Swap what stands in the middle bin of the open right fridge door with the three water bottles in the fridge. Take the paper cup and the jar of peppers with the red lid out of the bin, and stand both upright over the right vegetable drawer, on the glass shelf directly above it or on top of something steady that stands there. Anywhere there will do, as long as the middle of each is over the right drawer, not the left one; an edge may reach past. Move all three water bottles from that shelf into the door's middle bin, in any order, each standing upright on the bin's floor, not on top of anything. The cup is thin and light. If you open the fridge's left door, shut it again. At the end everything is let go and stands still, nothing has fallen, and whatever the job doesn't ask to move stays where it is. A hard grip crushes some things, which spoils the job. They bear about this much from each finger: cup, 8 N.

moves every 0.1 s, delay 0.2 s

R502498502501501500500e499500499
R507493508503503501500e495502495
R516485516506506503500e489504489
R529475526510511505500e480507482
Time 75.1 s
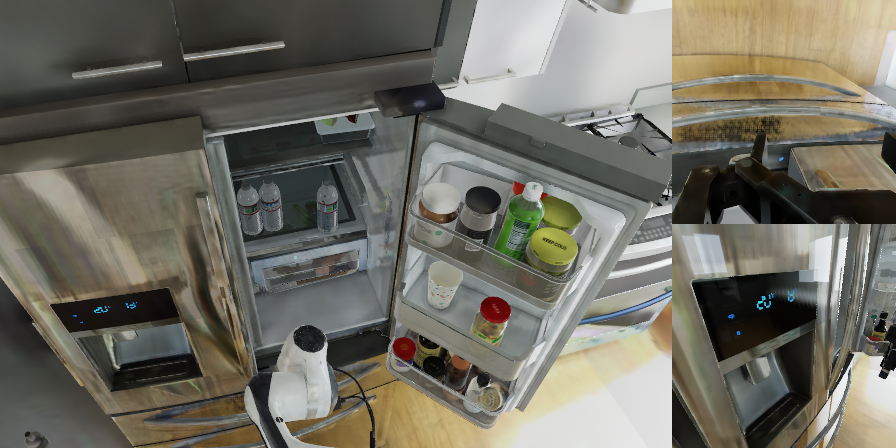C547 R464818391475597506408478466088e516736273

R542463534514515506500e471510476
R555452539517517506500e460513472
R567443540521519505500e450516471
R579436537524521503500e441518473
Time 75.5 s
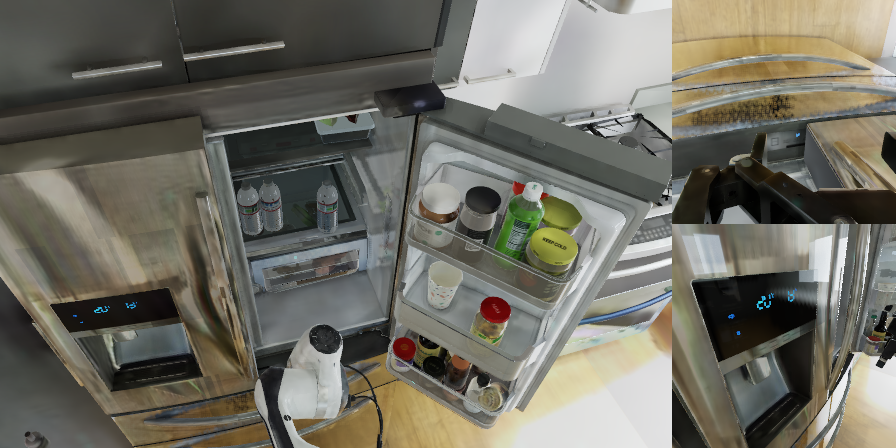C547 R470814396472595514406477473088e513737271

R589431530526523500500e432520476
R597426520527525497500e425522482
R602423509527526494500e419524490
R604421497527527491500e415525500
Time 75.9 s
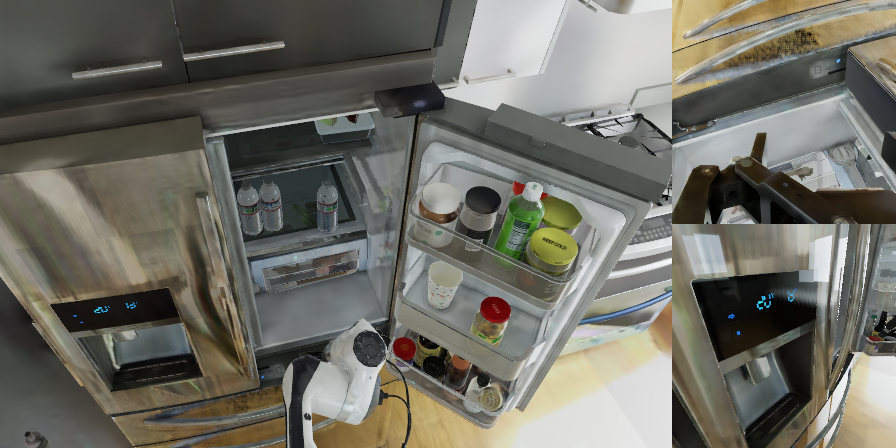C547 R496794409475586544403476492088e496743262

R602420484526527488500e414525510
R597422473524527485500e416526519
R589424464521527483500e420525528
R579429458518525482500e427524534
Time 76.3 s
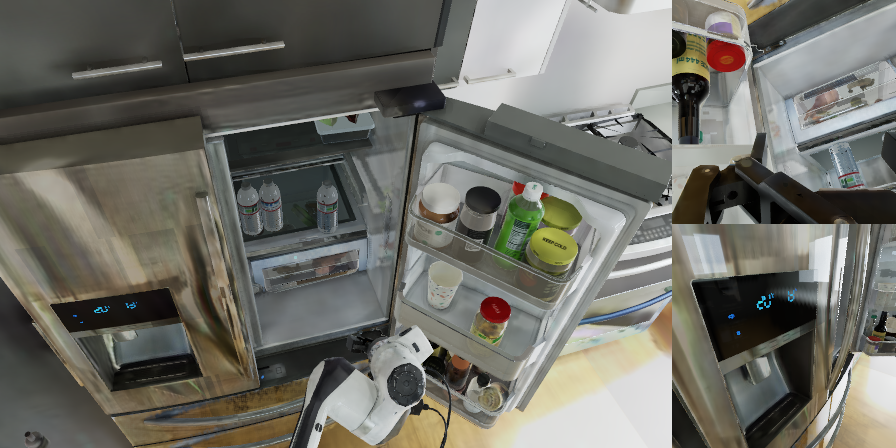C547 R523774409493573568403480511088e476749260

R567435455515523482500e435522539
R555443456512521483500e445519540
R543451461509518485500e455516538
R532461469506514488500e466512533
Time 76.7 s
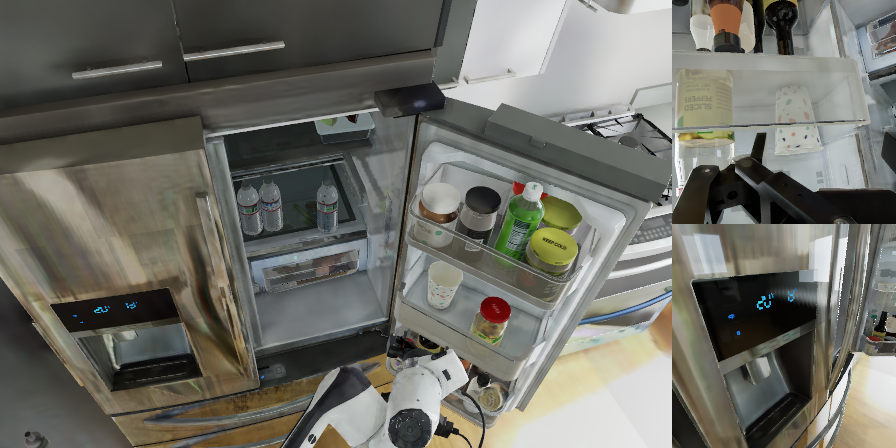C547 R551751396527555579408491537088e453757268

R521472479504509491500e477507525
R512482489502505494500e487503516
R507489496501502495500
R504492500501501496500
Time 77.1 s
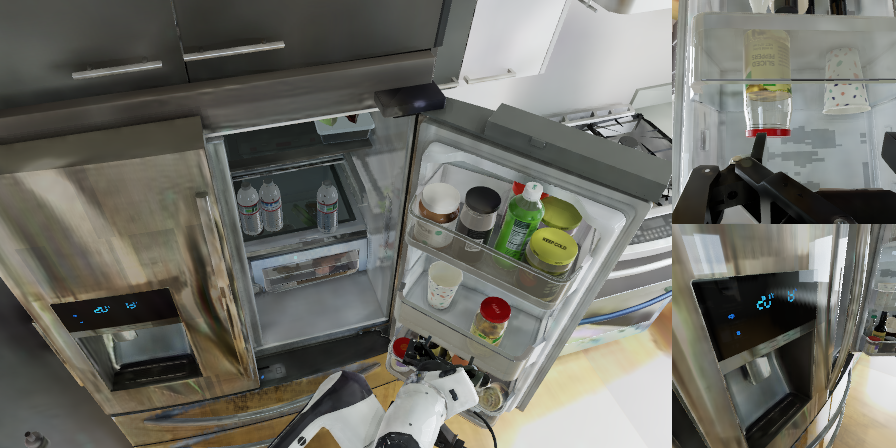C547 R560741387543546578413497550088e443761276

R504493500500500497500
R503494500
R503494500
R503494500
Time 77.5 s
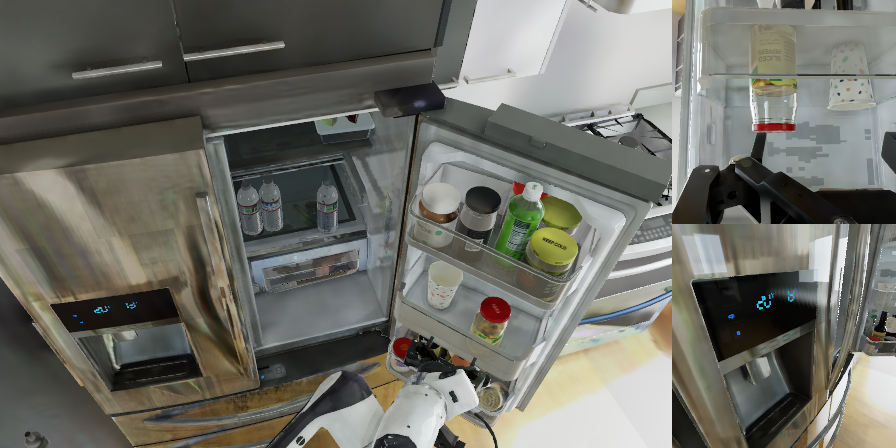C547 R561740386544545577414499550088e442761277

R503495500
R503497500
R502499501
R502500501
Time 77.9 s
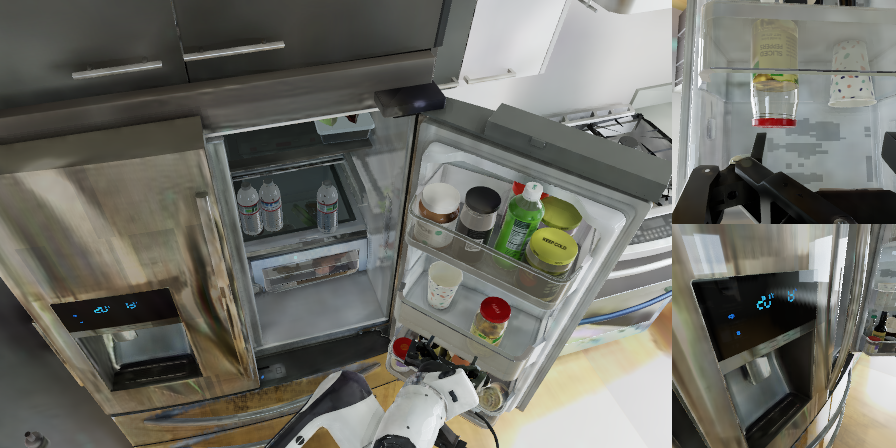C547 R561739386545544578414500550088e441761278

hold
hold
hold
hold
hold
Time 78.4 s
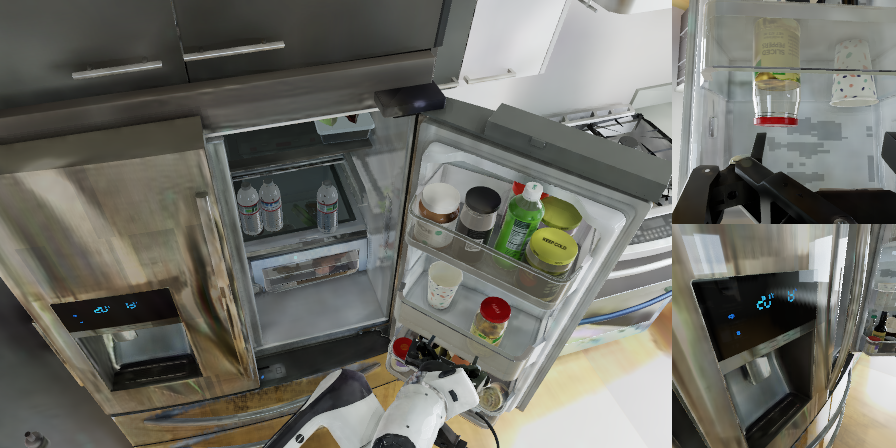C547 R561739386546544577414501551088e441761278

hold
hold
hold
hold
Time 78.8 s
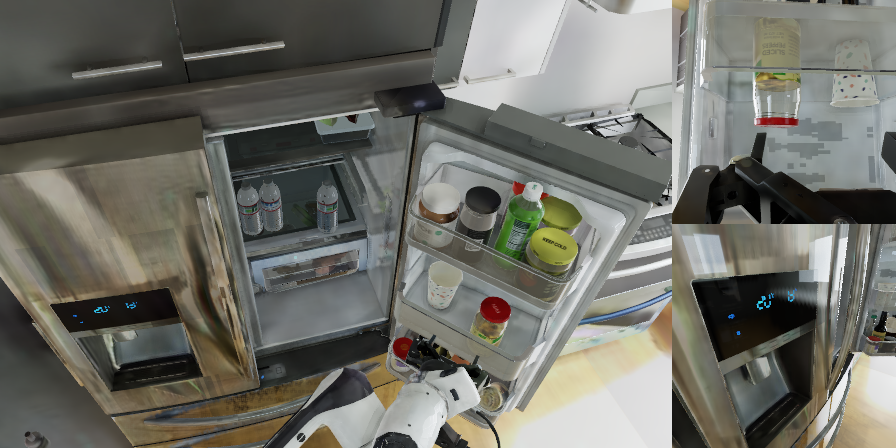C547 R562739386546544577414500551088e441760279

R505503503502500500500
R510506507503500499500
R520512513504499498500
R526519518504499498500
R529524522504498498500
R527525523504498498500
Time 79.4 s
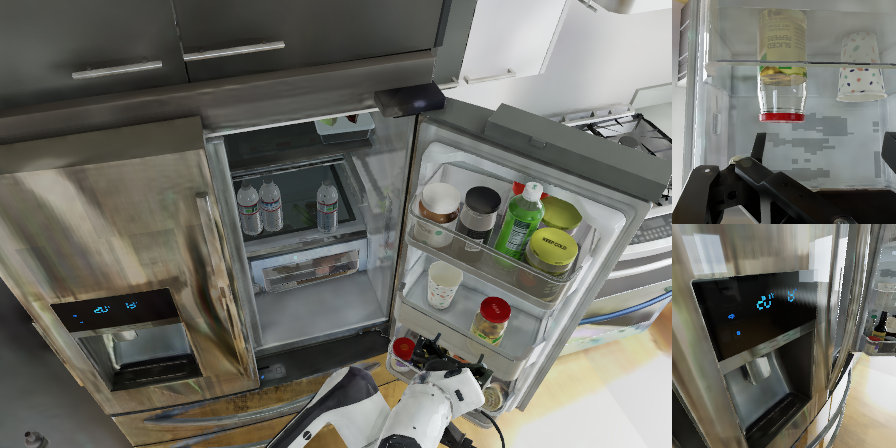C547 R566739387547541578414500551088e443758279

R520520519503497498500
R516516516503497499500
R512512514503498499500
R510510512503498499500
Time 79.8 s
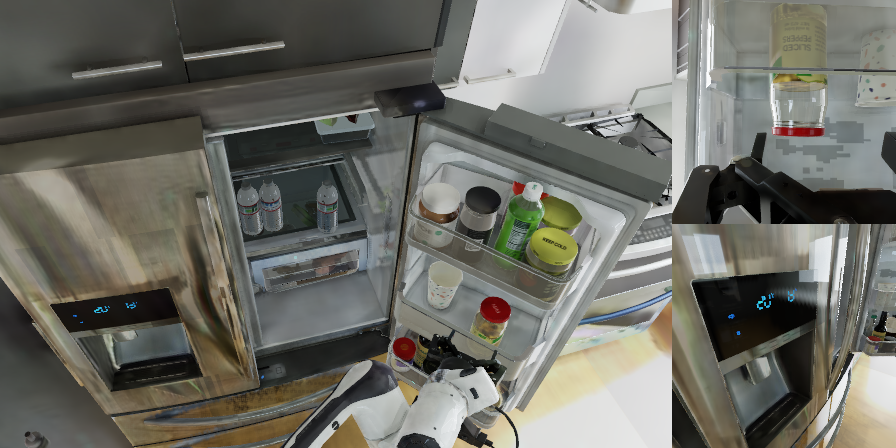C547 R574745393547538580414500551088e451750278

R507510511502498499500
R505509509
R504507508502498499500
R503506508
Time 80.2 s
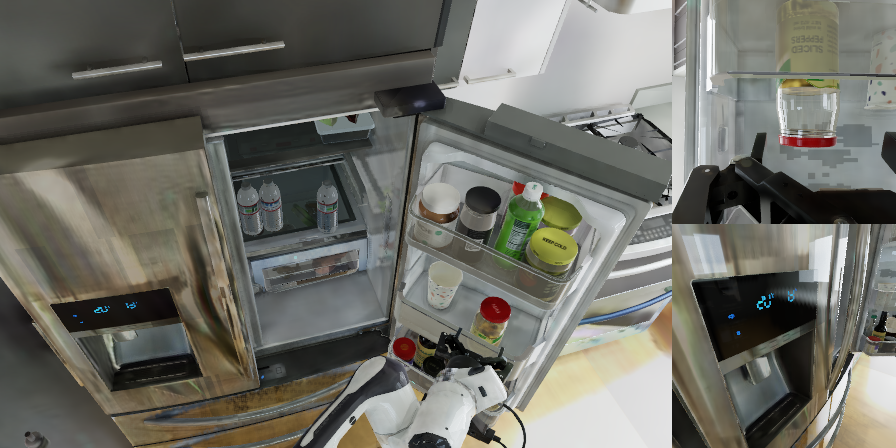C547 R579747396547536581413500550088e457746278

R503505508
R503505508502499499500
R501504506
R499503505
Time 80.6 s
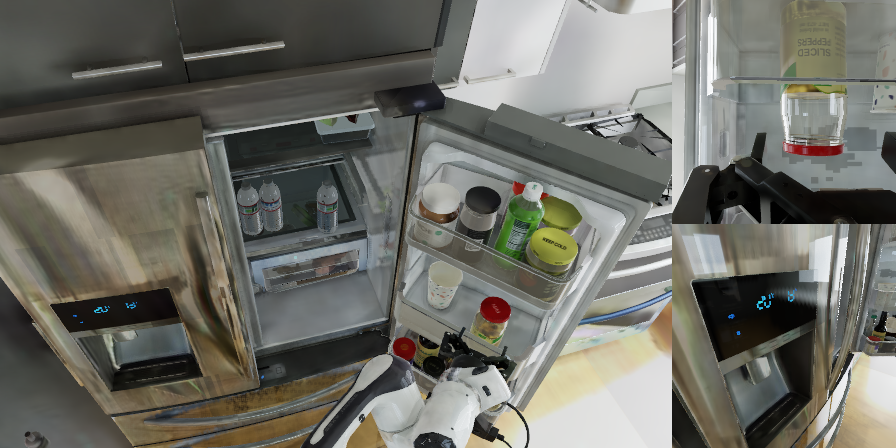C547 R581749398547535581413500550088e461744277

R497501504
R496500503
R495499502
R495499502
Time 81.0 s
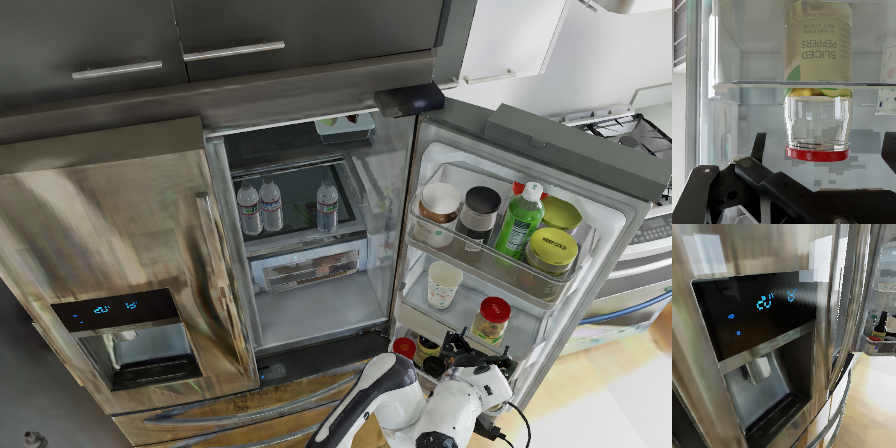C547 R582750399547534581414500550088e463742277

R495500502
R496501501
R497502500
R498502498
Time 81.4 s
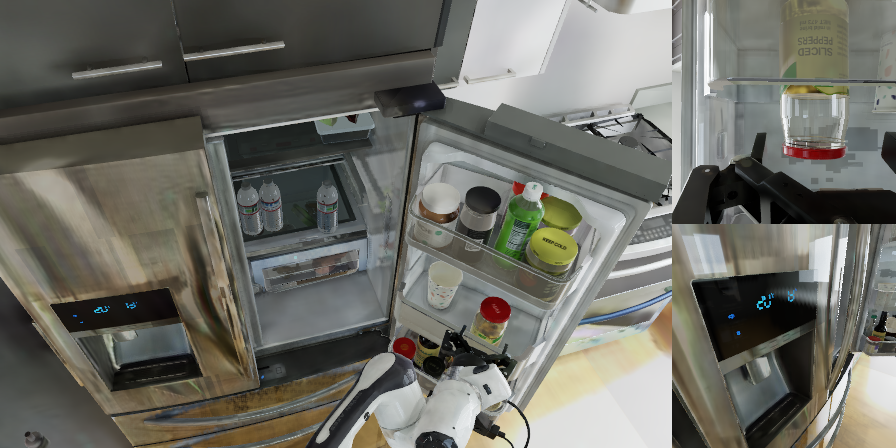C547 R582749399547534582413500550088e464742276

R499502498
R499501498
R499501498
R499500498
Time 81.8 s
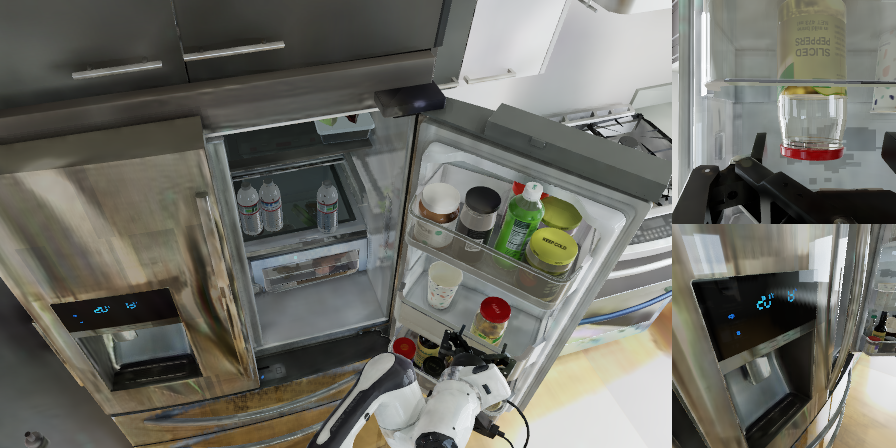C547 R581750400546533582413500549088e464742276

hold
hold
hold
hold
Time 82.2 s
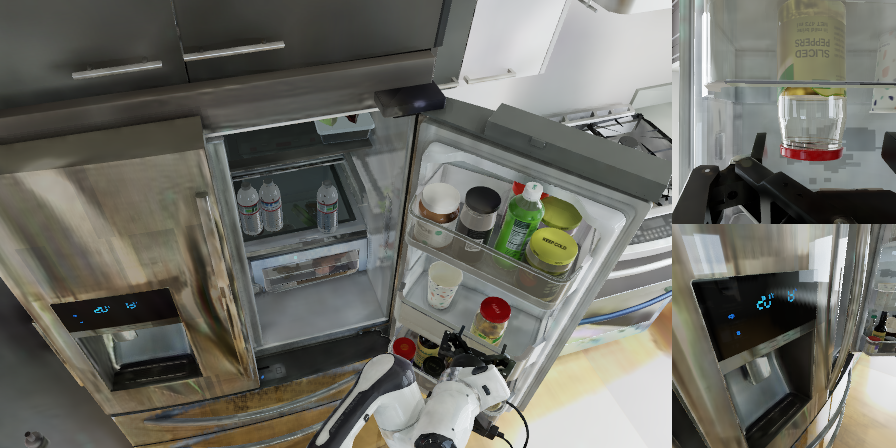C547 R581750399546533582413500549088e464743275

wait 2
R504504507
R508507513
R513511523
R517513529
R516511528
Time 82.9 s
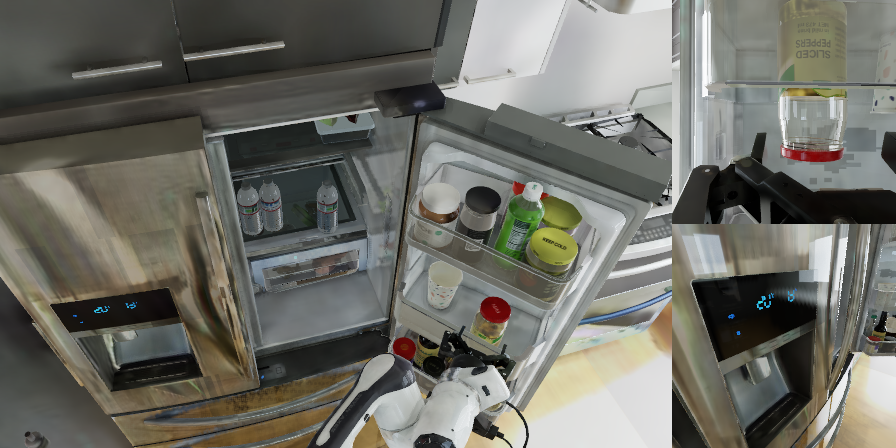C547 R581750399547533582413500549088e464743275

R517507527
R516502525
R515499524
R514499522
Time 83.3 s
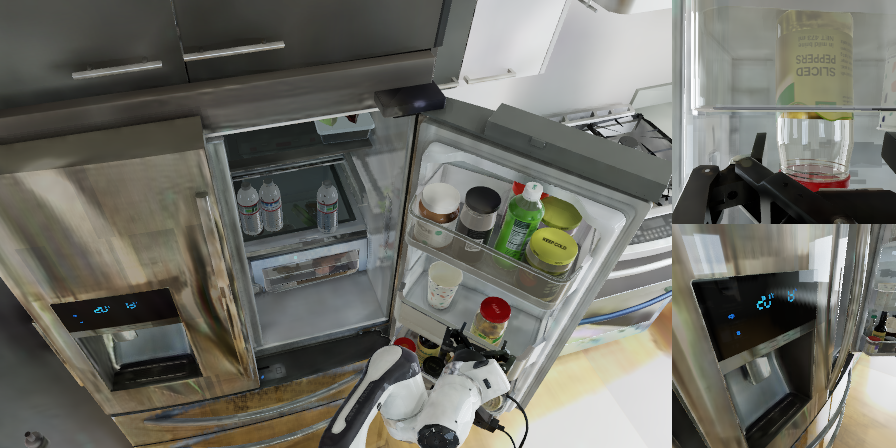C547 R584755405547534582413500549088e472738277

R512497519
R511497517
R510496516
R510497516
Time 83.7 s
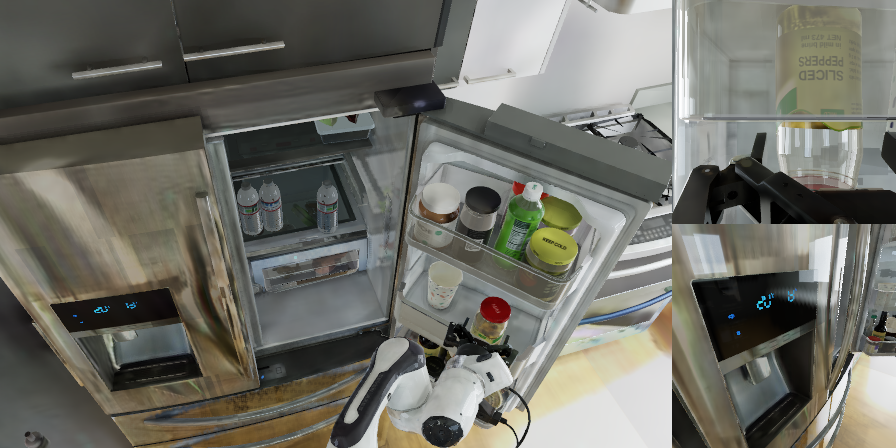C547 R586757409546534582413500549088e478735279

R510497516
R510497515
R508496513
R507495511
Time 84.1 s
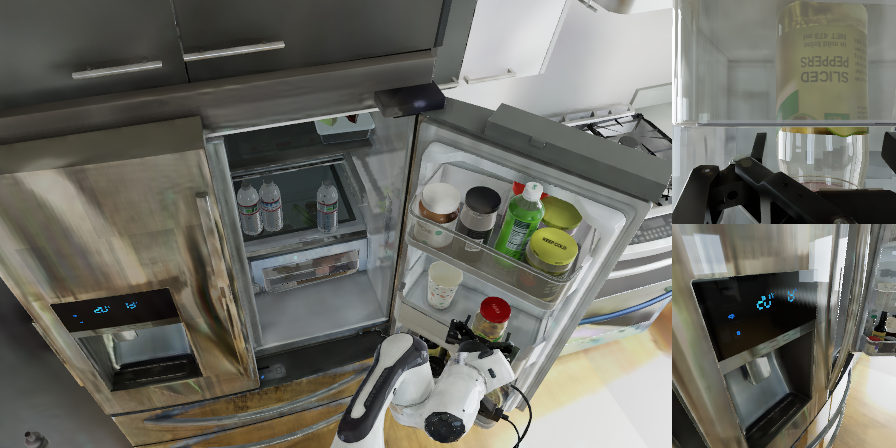C547 R588758412546534582413500549088e481733280

R506494509
R505494508
R505494508
R505494508
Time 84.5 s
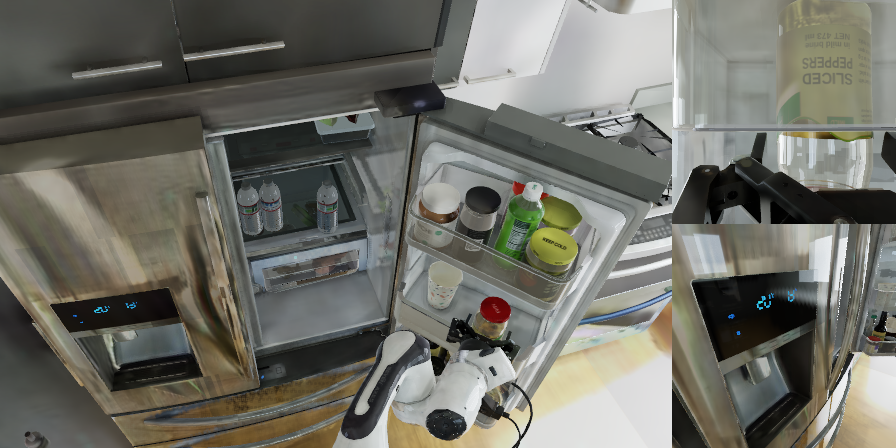C547 R588758413546534582413500549088e483732281

R504495508
R504497506
R502499503
hold
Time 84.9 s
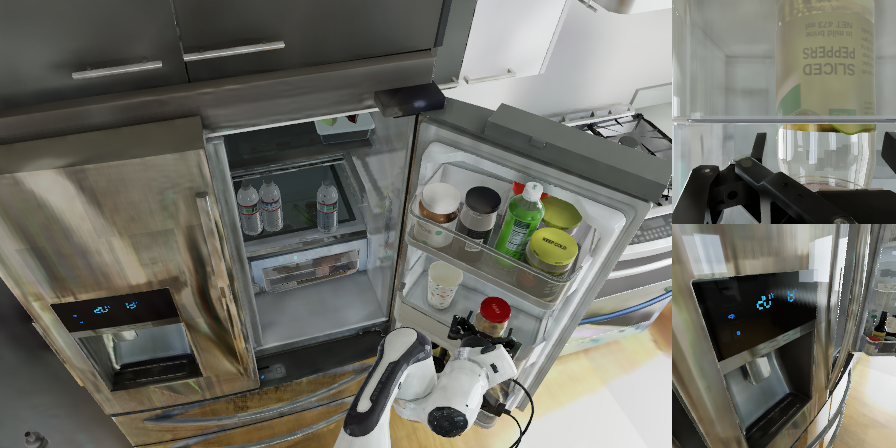C547 R589757414546533582413500549088e484732282

hold
R499499498
R499499498
R499499498
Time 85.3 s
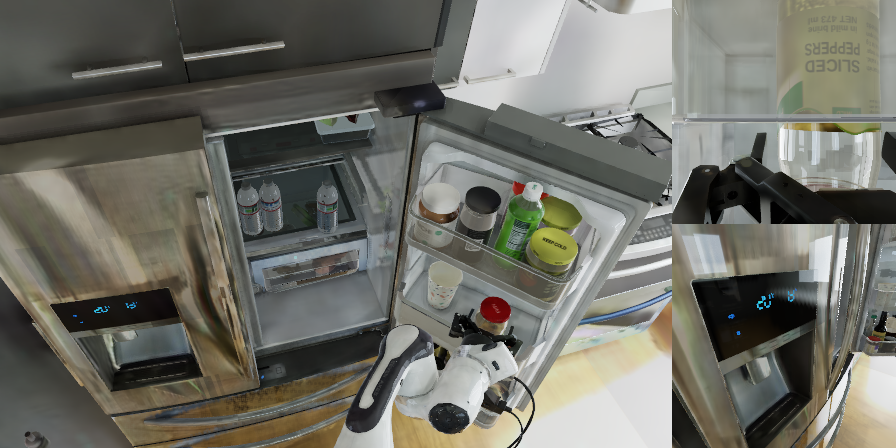C547 R590757415547533582413500549088e485731283

R499500498
R498500499
R498500499
R498500499
R498500499
R498500499500499500460
R498500499500499500460
R498501499500499500460
R499502499500499500460
R499502499500500501460
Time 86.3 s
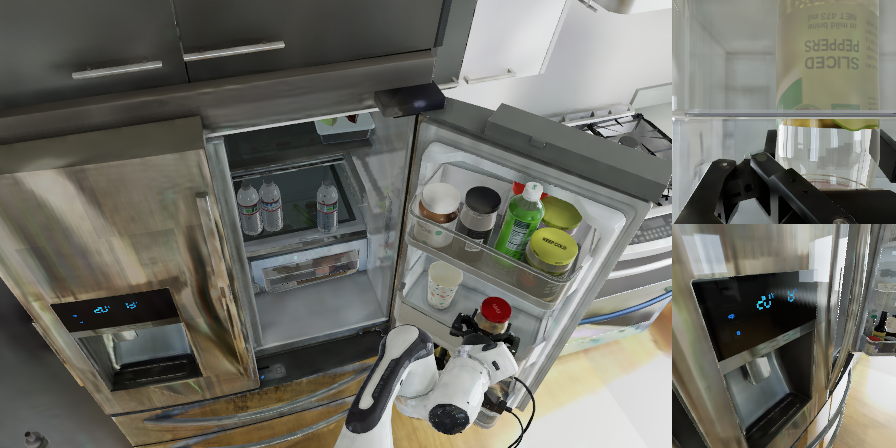C547 R590756415547533582413500549073e485731283

R499502499500500501460
R499502499500500501460
R499502499
R499502499
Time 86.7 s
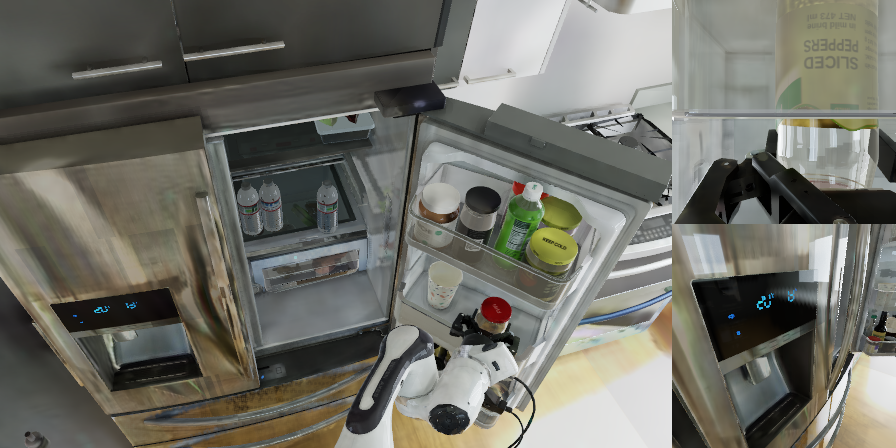C547 R590756415546533582413500549072e485731283

R499502499
R499502499
R501495503499498501490
R503488507498496502490
R504475512497495502490
R506463516497495502490
R506450517498498500490
R506440519500501499490
